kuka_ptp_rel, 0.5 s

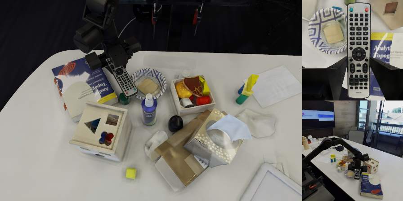R joints -33 144 102 -43 -10 -62, 419 -235 108, 18 9 -98, 50 -86 1, 44. Camera 848 -110 693, -45 0 -89, -1 100 0

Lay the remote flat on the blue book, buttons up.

PTP_REL {A1 -6.16, A2 9.18, A3 14.56, A4 0.54, A5 1.74, A6 23.77}
GRIP(0.0)
